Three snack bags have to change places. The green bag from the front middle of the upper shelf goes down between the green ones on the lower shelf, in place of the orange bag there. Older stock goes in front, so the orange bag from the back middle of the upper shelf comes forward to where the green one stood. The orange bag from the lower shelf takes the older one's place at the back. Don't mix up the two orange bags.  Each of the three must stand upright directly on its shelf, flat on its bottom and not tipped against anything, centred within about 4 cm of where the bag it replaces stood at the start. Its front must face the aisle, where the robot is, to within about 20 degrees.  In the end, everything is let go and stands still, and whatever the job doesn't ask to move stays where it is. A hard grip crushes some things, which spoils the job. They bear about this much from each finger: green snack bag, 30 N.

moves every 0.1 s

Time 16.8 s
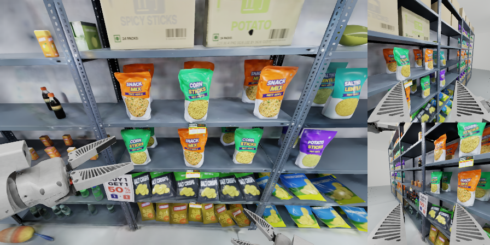C530 R548657325420506559559500581118e588604216 L460564326578504562562500422119e407576190 E500530

B522496501
B522496501
B522495500
B522495500
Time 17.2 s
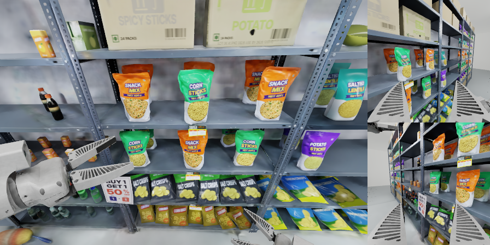C530 R549656325419506558558500581118e591603217 L461562324577504564564500423119e411575187 E500530

B521495501
B521496501
B521496500
B521496501
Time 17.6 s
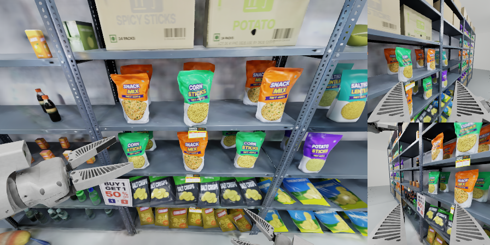C530 R548660322420506559560500580118e587607213 L460566323578504562562500422119e407579187 E500530

B522496500
B522495501
B522495501
B522495500
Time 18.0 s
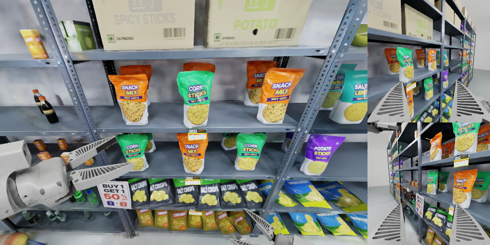C529 R551658331419506558558500581118e592605222 L463564330577504563563500422119e412577194 E500530

B522496500
B522496501
B521496501
B521496500
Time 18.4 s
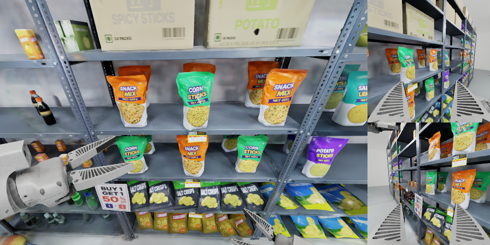C529 R548656326420506560560500580118e586603216 L460562327579504561561500421119e405575192 E500530

B521496500
B521496501
B522496501
B522495500
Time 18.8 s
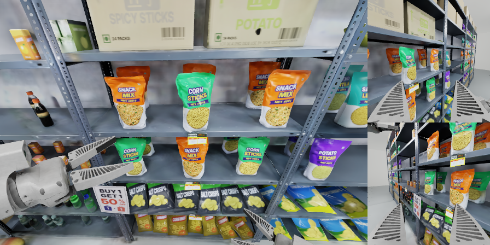C530 R548658324420506560560500580118e587605215 L460564325578504562562500421119e406577189 E500530

B522495500
B522495501
B522496501
B521496501
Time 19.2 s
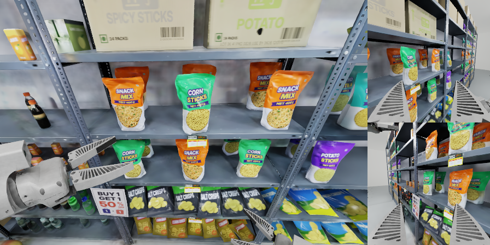C529 R547656324420506560560500580118e586602215 L459562325578504562562500421119e406575189 E500530

B521496500
B521496500
B522496501
B522495501
